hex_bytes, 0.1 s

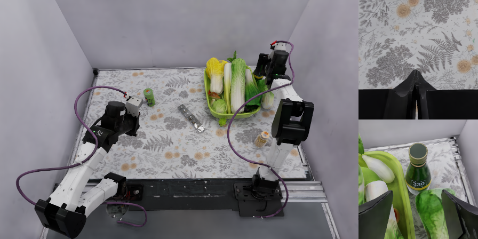R 414 754 765, 16 38 91, 99 0 -17, 64. L -201 750 435, 31 66 69, 91 0 -42, 0. Camera 943, -3 85 52, 100 3 0

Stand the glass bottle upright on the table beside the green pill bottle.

8018048218007F77FF4D6800800800800800800FFF
